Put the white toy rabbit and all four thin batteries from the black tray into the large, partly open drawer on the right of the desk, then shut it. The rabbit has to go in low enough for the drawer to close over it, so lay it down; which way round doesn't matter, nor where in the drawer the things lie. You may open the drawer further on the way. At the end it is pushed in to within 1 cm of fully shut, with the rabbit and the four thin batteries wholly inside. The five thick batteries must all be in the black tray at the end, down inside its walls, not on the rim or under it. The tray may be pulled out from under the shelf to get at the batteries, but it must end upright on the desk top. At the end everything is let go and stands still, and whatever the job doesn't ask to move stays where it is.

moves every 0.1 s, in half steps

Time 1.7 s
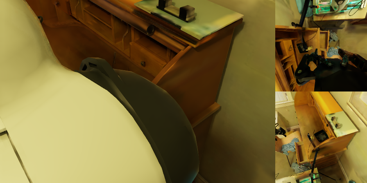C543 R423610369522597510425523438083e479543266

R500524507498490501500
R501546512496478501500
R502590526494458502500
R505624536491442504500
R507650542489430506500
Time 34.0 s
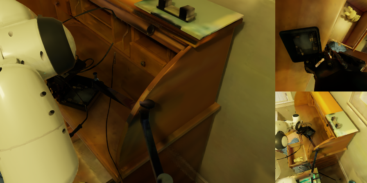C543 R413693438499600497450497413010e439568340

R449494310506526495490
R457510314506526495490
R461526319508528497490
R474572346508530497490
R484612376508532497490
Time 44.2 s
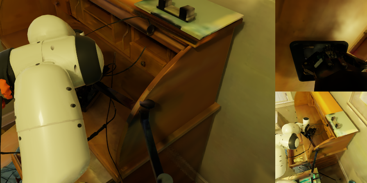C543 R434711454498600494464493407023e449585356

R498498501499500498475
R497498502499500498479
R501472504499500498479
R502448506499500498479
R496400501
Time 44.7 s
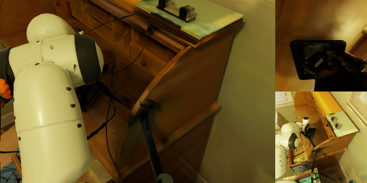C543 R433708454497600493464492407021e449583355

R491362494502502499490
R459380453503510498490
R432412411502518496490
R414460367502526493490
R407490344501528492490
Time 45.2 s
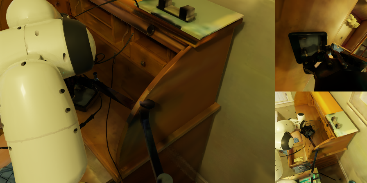C543 R421691443496600492459491409021e447569345

R425502334506530491490
R445502331507530492490
R475498328510528493490
R499492326510528493490
R517510330511528494490
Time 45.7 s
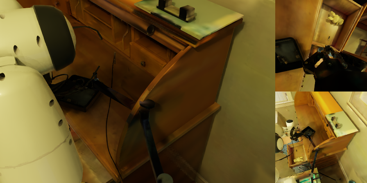C543 R408694411498600493445492417021e443557329

R526528335511528494490
R526574365511530494490
R523610398511532494490
R513644440512532496490
R504666472510532497490
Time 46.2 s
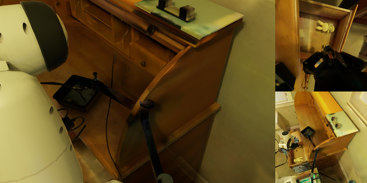C543 R412710385500600496432497427021e442554324

R495682496509530498490
R489694508508528497490
R486684521506520498490
R483672530506514501490e454646608
R482638539505510504490e474624588
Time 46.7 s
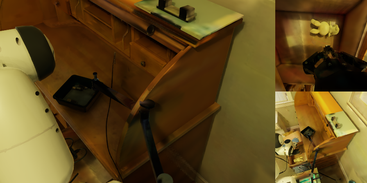C543 R413739380502600497424500435021e430572339

R483608540505508504490
R483568540505506504490
R481538537505504504490
R479520531505502504490
R481512527505502504490
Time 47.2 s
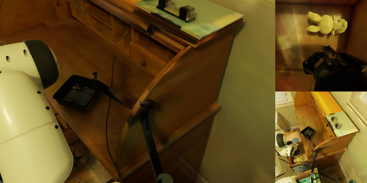C543 R413749382502600498423500436021e428582345

R484510525505504504490
R487510522504504502490
R490510520
R494510515
R498508507
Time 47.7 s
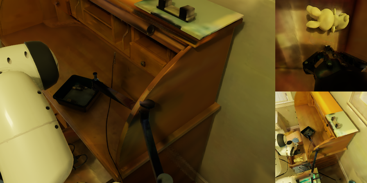C543 R411750385501600499422500437021e428583346

R500506503
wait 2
R499496498
R502496499
R502496499
R502496499
R502496499
R502496499
R502496499
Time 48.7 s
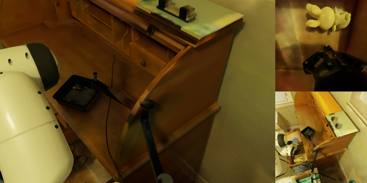C543 R411751385501600500422500437021e428584347

R502492499500498500516
R502490499500498500516
R502464499500500500516
R502440499500500500508
R503392498498492501500
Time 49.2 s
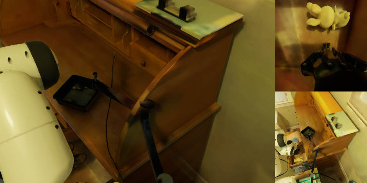C543 R410748387500600501422500437037e429581345

R507354492496484498500
R511326492493462498500
R516310491492444496500
R517310492492430496500
R518316491491424494500
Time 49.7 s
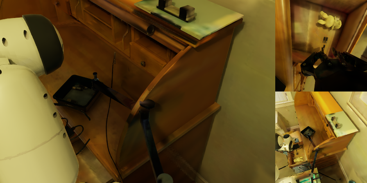C543 R408720390500600499442499419037e438562333

R522338503491422494500
R526356518490422497500
R531384544490422497500
R532406569490422497500
R532436601490422497500
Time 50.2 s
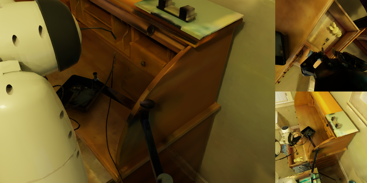C543 R413695398503600497485497401037e448551322

R530462625490420497500
R531484644489420498500
R532502659488420497500
R535514666488420497500
R536520671488420497500
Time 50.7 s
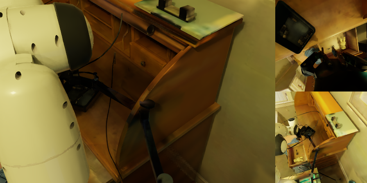C543 R423689423507600496532494406037e451557332

R538520667486420498500
R539518664487420500500
R542516661487420500500
R543516660487420500500
R547516658487420500500
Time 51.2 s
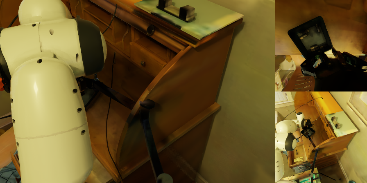C543 R435689451512599496572489432037e453572349

R547516658487422500500
R535518636488434501500
R525520616490444503500
R505520576492462503500
R491520544494476505500
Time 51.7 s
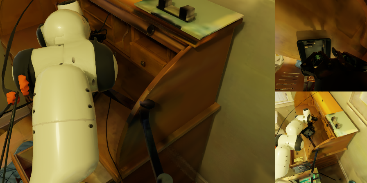C543 R444690472514599497590486460037e456591360

R481516522495486504500
R479510508495490504500
R481506502494492502500
R480506497494494502500
R484506499497494502500
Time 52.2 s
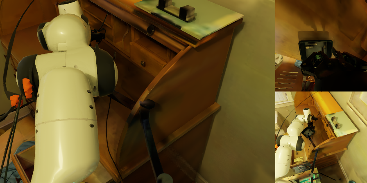C543 R443690474514599496592486463037e456596362

R487508500
R494506499
R496502498
hold
R499496498
R499496498
hold
R500498497
R500498497
R500498497
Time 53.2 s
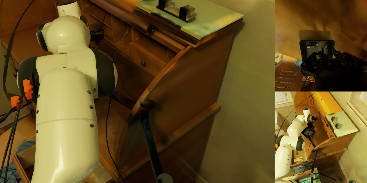C543 R442691474513599496593486465037e455597362

R500498497
R502498496
R503498498
R503498498
R506526498499500498486
R509554498499498498486
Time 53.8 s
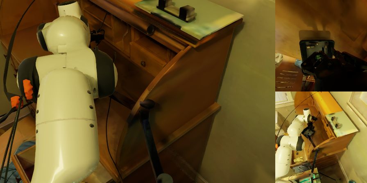C543 R442692474513599495593486465028e455598362

R510582500500498500490
R511602502500496500500
R509596506
R508582507
R506560508
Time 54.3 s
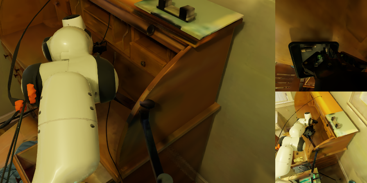C543 R444706472514599493593485466023e455603364

R504542509
R503526510
R500518510
R500514510
R500514510
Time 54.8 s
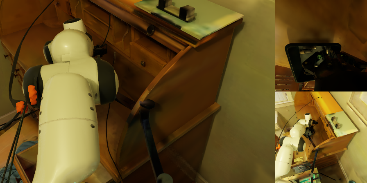C543 R444709472514599494593485466023e455605364

R500512507
R501510504
R502506503
hold
hold
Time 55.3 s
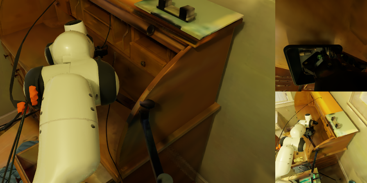C543 R445711473513599495593486466023e456606364

hold
hold
hold
R497498500500500500477
R499498498500500500477
R500498497500500500481
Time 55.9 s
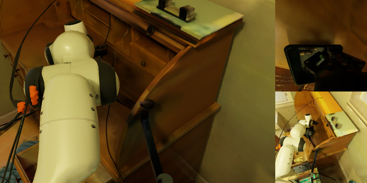C543 R444711473513599495593486467010e456605364

R499498496500500500490
R496472498500500500490
R494444499500500500490
R482396489500502500490
R471358472
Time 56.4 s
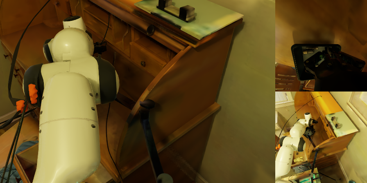C543 R443704475512599497594488467010e456602363

R451376419497510500490
R460414410496512498490
R447454364494518499490
R443484338497522500490
R433498312498524501490
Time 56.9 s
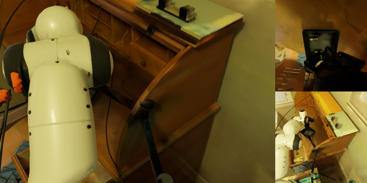C543 R431692462511599497592489462010e454583356

R429498293500526503490
R430492285501528504490
R434486284502530503490
R438484286504530505490
R439484290504530505490e500396384
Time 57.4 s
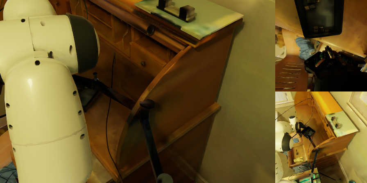C543 R415694429508600497587491451010e450564341

R438486296504532505490
R440504305504534505490
R445520314505534506490
R453562338505536506490
R462598361505536506490
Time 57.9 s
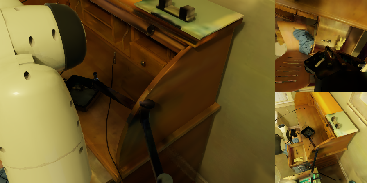C543 R401699396504600497578495438010e448555329

R478636401505536506490
R490662437504534505490
R503682470505532504490
R507696490504530502490
R508686504504522499490
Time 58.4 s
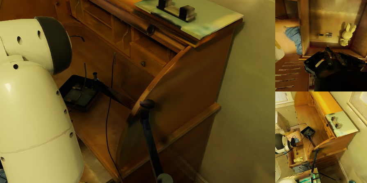C543 R398728381499600498567499426010e439566338

R505674516503516498490
R501636527505510496490
R499604531505508496490
R501562532506506495490
R503532530506506495490
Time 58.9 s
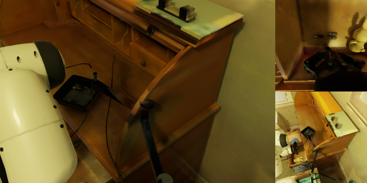C543 R398749381499600497565499424010e431583348

R505512529506506495490
R506502525506506495490
R508502521505506496490
R510502520505504496490e493504498
R509502516505504496490
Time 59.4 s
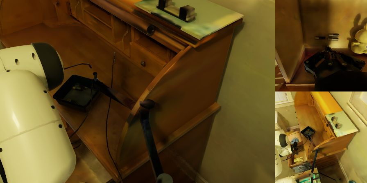C543 R398750383499600499564500423010e430585348

R506504511
R502504503
hold
hold
hold
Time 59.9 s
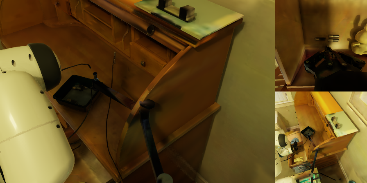C543 R398750384500600501563500422010e428585347

hold
hold
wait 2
R500496500498500501540
R500494500498500501540
R500468500498500501540
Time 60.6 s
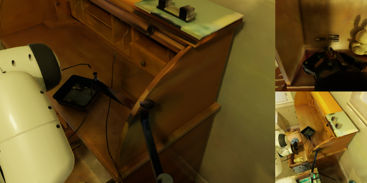C543 R398750384500600501563500422024e429584347

R500442497498500501540
R501392494498500501540
R504348485497500500540
R505314466496500498536
R505294454495498496527
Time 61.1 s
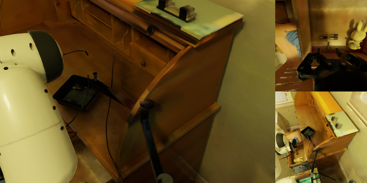C543 R395734387499600503563503422068e432573341

R498322424505500484519
R490356400517500470510
R474410372529502455500
R457450354536502445500
R457492364541502441500
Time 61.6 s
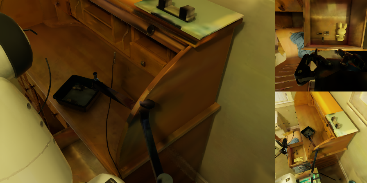C543 R389714370520597517564500423083e428558318

R466518388545502441500
R486558435548504441500
R501592474550504440500e352624454
R525612516548502444500e355648474
R544622542543502447500
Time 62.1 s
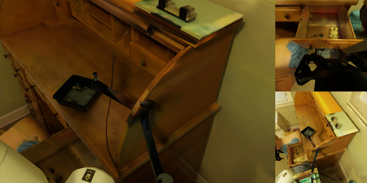C543 R387724356550576542564500423083e407569304

R563592560529502463500
R573556573518502477500
R589518588509502488500
R602494596504502495500
R624486602
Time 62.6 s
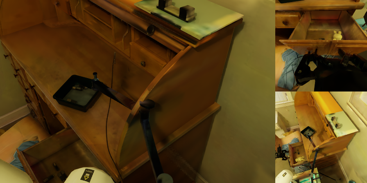C543 R399734370558564550564502423083e398584306

R647488605
R658490603498504497500
R659492601496504495500
R650492592496504495500
R642494585496504495500e529506565
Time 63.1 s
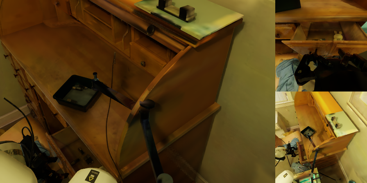C543 R423733390558564550564502423083e401584316

R625496573e527508559
R613498563
R592498548
R573500537
R557502529
